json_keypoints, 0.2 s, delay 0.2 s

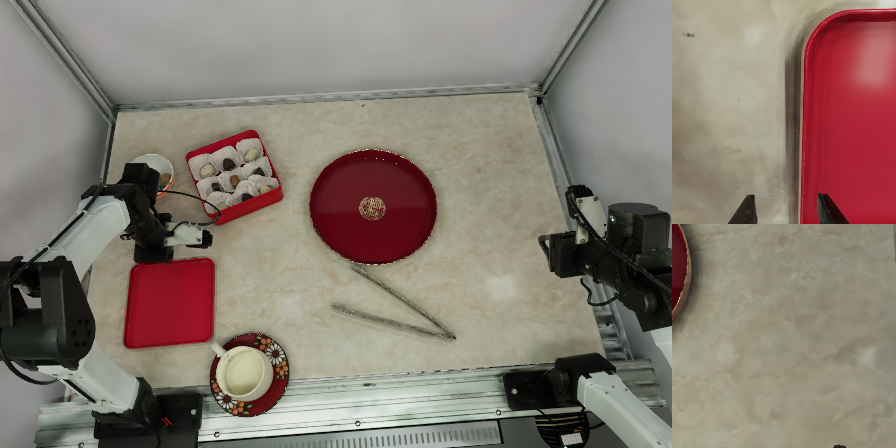R 245 -377 207, 62 6 -78, 9 -100 -1, 43. L 326 385 46, -2 1 -100, -100 -3 2, 32. Camera -10 37 927, 40 -2 -92, -6 -100 0
{"right": {"points": [170.3, -384.7, 300.9, 241.9, -345.7, 207.4, 247.6, -408.8, 206.9]}, "left": {"points": [328.7, 384.4, 165.7, 300.3, 384.6, 46.2, 352.0, 386.3, 45.1]}}

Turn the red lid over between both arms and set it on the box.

{"right": {"points": [170.3, -384.7, 300.8, 241.9, -345.5, 207.2, 247.6, -408.9, 206.7]}, "left": {"points": [316.0, 384.7, 155.5, 290.3, 385.1, 35.4, 342.2, 386.7, 35.5]}}
